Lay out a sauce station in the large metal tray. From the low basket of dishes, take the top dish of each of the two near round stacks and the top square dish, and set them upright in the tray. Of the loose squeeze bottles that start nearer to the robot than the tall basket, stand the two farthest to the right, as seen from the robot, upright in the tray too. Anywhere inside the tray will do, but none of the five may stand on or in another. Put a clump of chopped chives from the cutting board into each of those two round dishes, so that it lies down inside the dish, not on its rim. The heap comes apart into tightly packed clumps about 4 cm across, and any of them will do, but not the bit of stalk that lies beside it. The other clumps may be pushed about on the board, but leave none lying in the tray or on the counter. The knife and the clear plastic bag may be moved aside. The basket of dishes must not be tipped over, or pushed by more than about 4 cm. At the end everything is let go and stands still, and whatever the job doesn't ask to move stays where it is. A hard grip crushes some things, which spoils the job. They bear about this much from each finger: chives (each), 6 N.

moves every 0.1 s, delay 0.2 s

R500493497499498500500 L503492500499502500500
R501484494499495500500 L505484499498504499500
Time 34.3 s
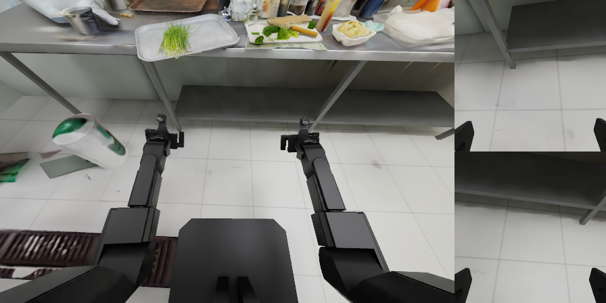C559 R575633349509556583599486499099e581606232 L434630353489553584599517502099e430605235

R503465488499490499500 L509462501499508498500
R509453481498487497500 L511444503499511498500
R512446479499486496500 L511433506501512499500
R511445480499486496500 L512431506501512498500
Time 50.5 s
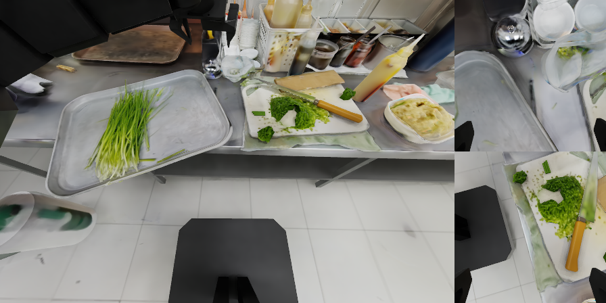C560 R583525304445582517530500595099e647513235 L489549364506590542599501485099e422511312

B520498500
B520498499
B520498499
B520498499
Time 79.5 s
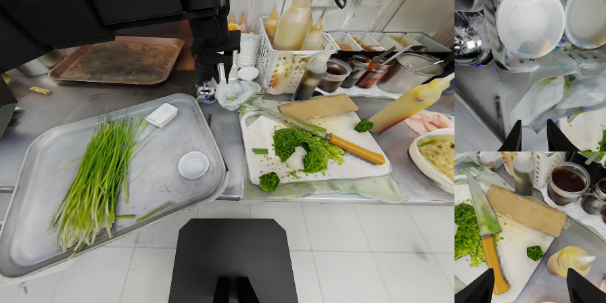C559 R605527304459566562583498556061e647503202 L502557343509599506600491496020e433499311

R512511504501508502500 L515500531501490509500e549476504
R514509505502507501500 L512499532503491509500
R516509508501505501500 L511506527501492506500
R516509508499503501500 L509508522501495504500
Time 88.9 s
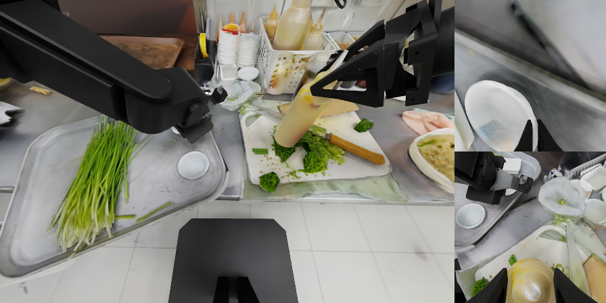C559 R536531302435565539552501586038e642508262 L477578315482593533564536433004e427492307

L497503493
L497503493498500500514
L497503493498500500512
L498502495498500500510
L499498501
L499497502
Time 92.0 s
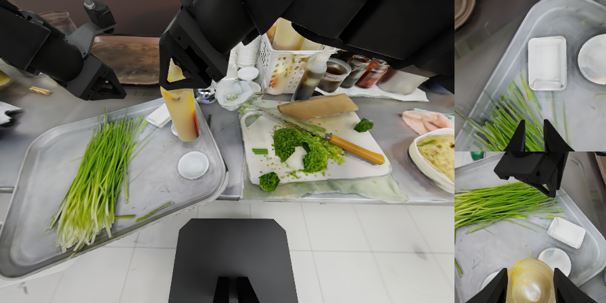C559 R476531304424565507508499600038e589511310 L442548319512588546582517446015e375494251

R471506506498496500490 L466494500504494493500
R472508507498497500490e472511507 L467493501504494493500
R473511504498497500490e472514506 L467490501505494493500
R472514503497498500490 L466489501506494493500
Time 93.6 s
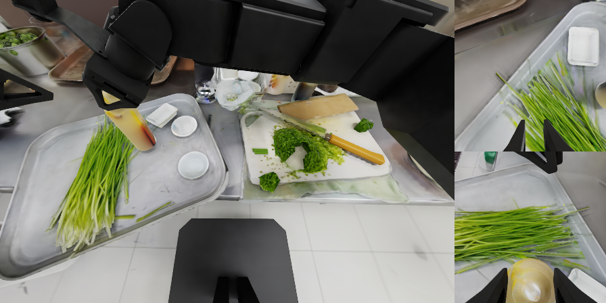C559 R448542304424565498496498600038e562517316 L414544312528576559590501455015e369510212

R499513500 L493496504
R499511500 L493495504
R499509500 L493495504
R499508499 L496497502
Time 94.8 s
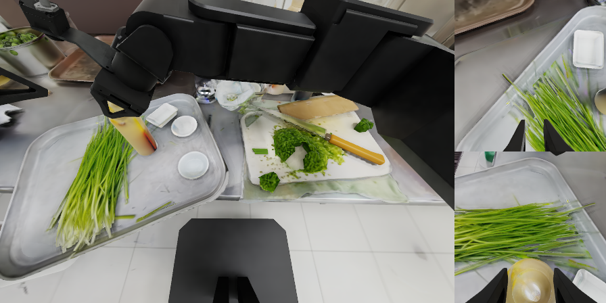C559 R447546304424564498497500600038e561520316 L412543313528575560590501457015e369510212

hold
R500502500
R500503500
R500503500500500499525
R500503500500500499525
R500503500500500499519
R501503500
R501503500
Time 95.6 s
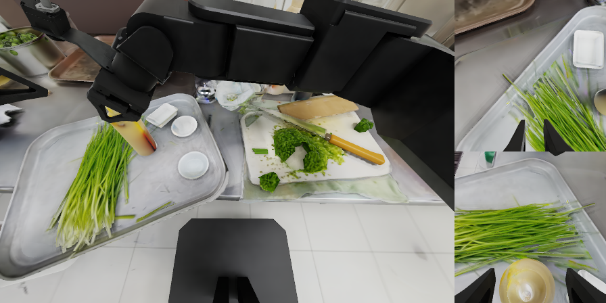C559 R447546304423564498497500600061e561520316 L412543313528575560590501457015e369510212

hold
hold
R504497500
R508494500
R516486501
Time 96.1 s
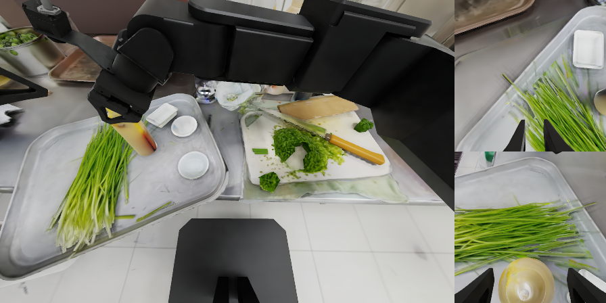C559 R447547304424565497497501600061e562520316 L412543313528575560590501457015e369510212

R523480501
R528477503501500500500
R529478502502500499500
R527483496503499497507
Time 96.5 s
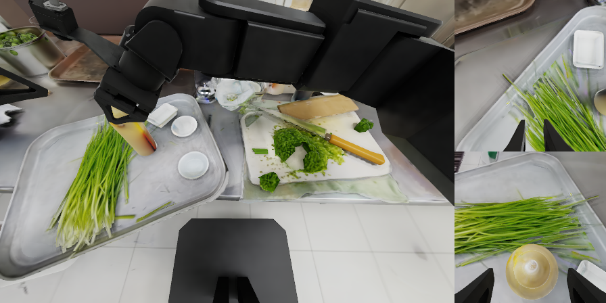C559 R453545304426567496497503600061e566519315 L412543313528575560590501457015e369510212

R529488493503499495507
R529493491503499494500
R530497490503499493500e520492497
R530501488502498491500e518493497
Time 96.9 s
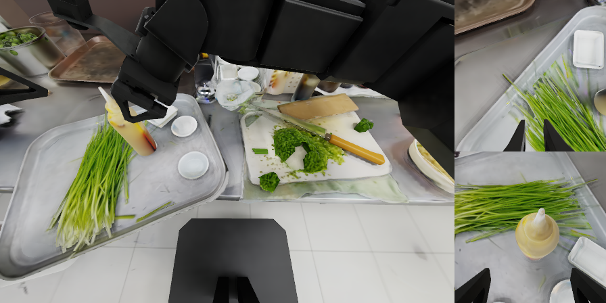C559 R463543301431572496496501600067e573516315 L412543313528575560590501457015e369510212

R528500487502498492500
R529500488503498492500
R530502488503498491500
R531505488503498490500
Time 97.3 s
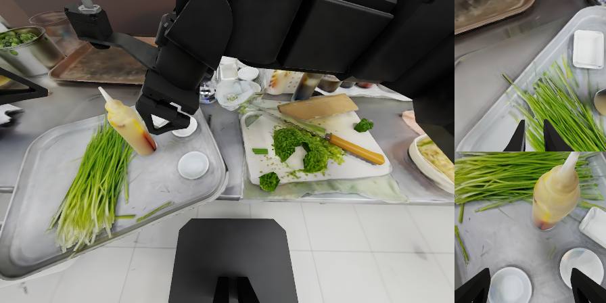C559 R473545296441581495493501600067e578514314 L412543313528575560590501457015e369510212

R531506487502498490500
R531505488502498490500
R530505488503498490500
R530505488503499490500
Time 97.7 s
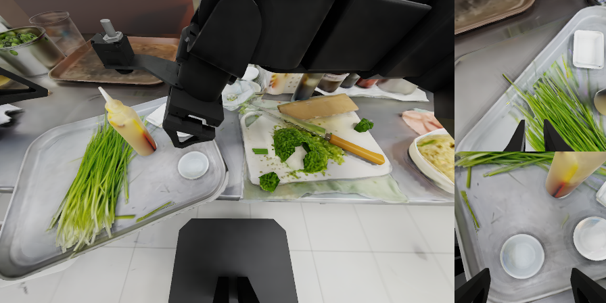C559 R484549291454589495491501600067e582510313 L412543313528575560590501457015e369510212

R531505487503498490500e513471493
R531506487502498490500e512467492
R532505490504499490500
R531506488503498490500
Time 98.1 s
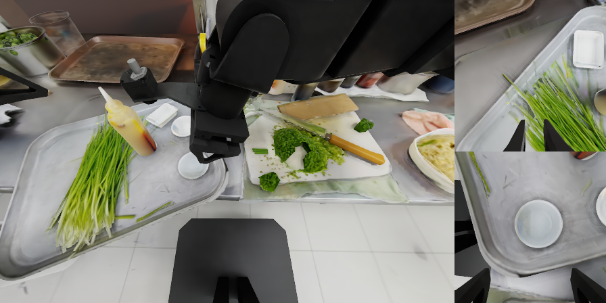C559 R494553286468595496489500599067e585504311 L412543313528575560590501457015e369510212

R532507486502498490500
R531506488502498490500e506467491
R531506487502498490500e503462490
R532505493504499490500
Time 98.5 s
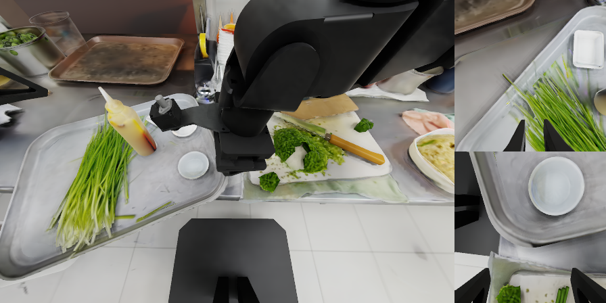C559 R504557280481598495486502599067e586497310 L412543313528575560590501457015e369510212

R531509489501499492500
R529511492501500493500e509485492
R525510494501499496500e508483492
R521505499503499497500
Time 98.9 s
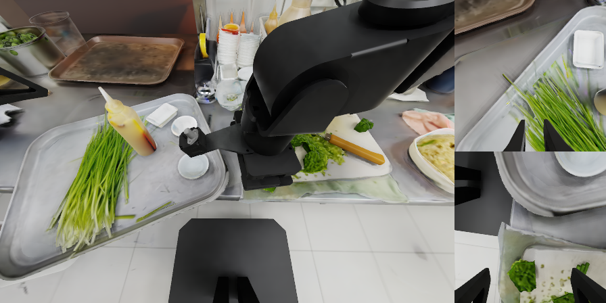C559 R515562277492600497485502599067e587490308 L412543313528575560590501457015e369510212

R517504500
R514504499
R512503499e507491494
R511503499e506490494
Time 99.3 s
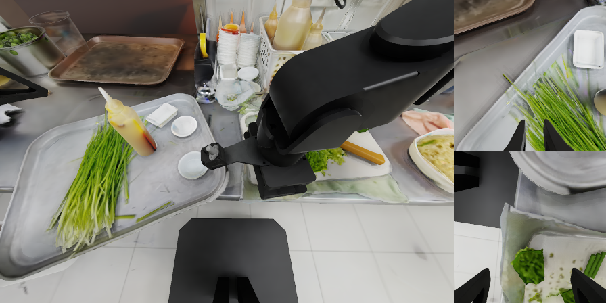C559 R520565277495600499484500599067e589487306 L412543313528575560590501457015e369510212

R511501500
R508499501
R508500500
R509501501
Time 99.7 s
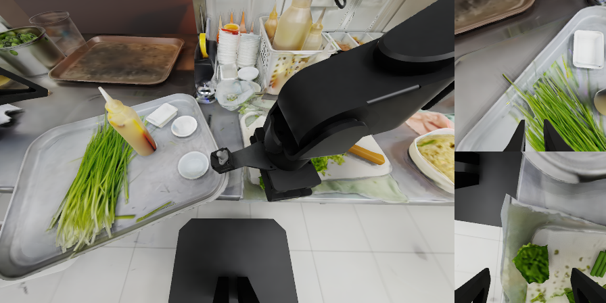C559 R523567276495600499484501599067e590487306 L412543313528575560590501457015e369510212

R508501500
R505499499
R504498499e502494497
R503498499e502494497
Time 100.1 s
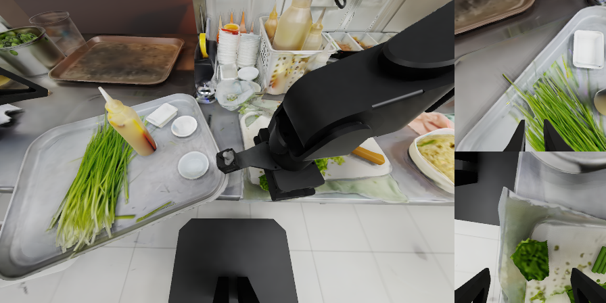C559 R524568277495600499484500599067e592487305 L412543313528575560590501457015e369510212

R504497500
R503496500
R502497500
R501498500
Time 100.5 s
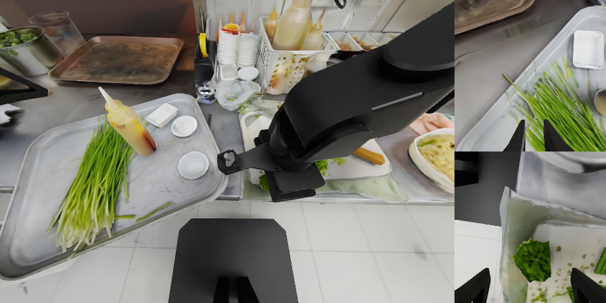C559 R524568276495600499484500599067e592486305 L412543313528575560590501457015e369510212

R501498501
hold
hold
hold
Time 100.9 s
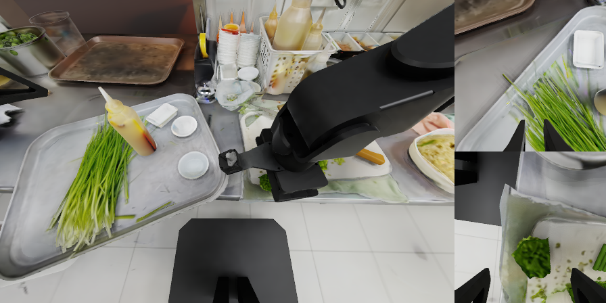C559 R525567277495600500484499599067e592486304 L412543313528575560590501457015e369510212

hold
R501502500499499499500
R502504500500498499500
R503506502500498499500
R503508502500497500500
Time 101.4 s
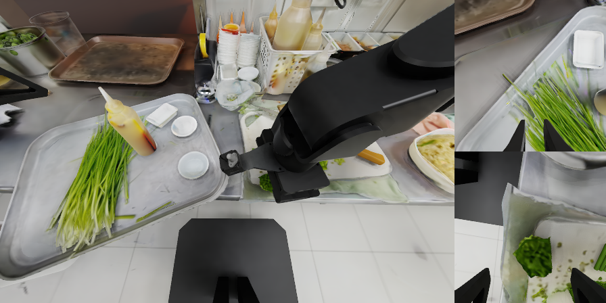C559 R525567276495600499483500598067e593485304 L412543313528575560590501457015e369510212

R503509503
R502510502
R501512501
R500511500
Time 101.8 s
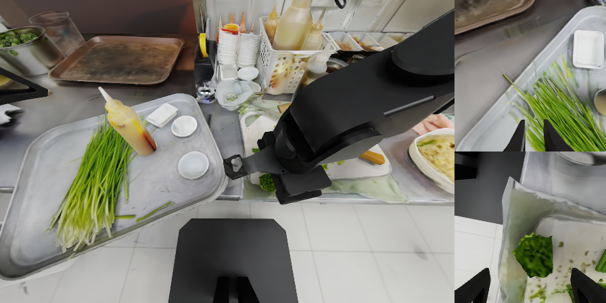C559 R526569276495600500479499598067e593486304 L412543313528575560590501457015e369510212

R500511500
R499512502e501519506
R499512501e501520506
R498511500
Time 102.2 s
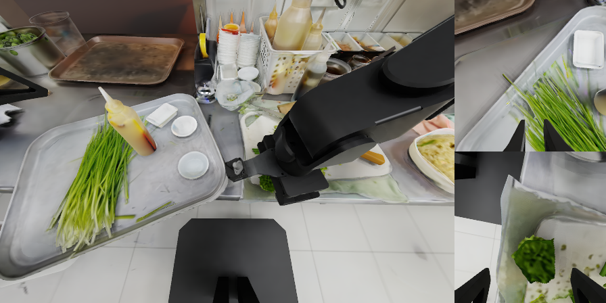C559 R527572276495600500478499598067e593488305 L412543313528575560590501457015e369510212

R498509504
R499509503
R500511501
R500512501e501518504
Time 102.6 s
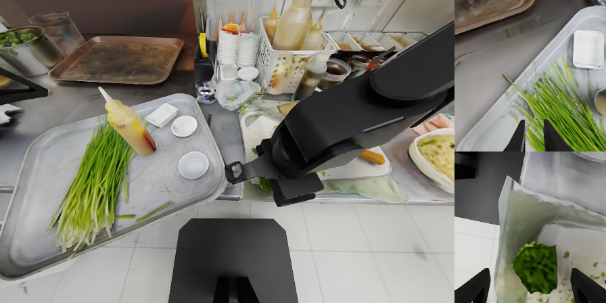C559 R527574276495600500479499598067e593493306 L412543313528575560590501457015e369510212

R500512501e501520504
R498511501
R498509503
R499510502
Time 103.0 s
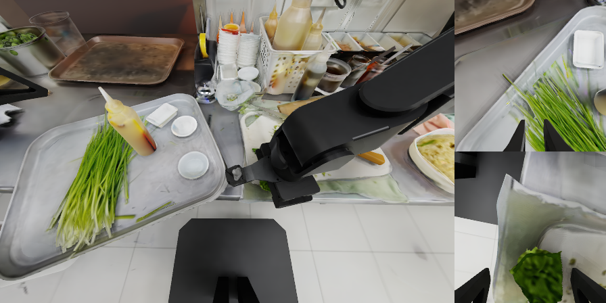C559 R527577276495600499479500598067e593496307 L412543313528575560590501457015e369510212

R499511500
R500512500
R500500500500500500500
R500500500
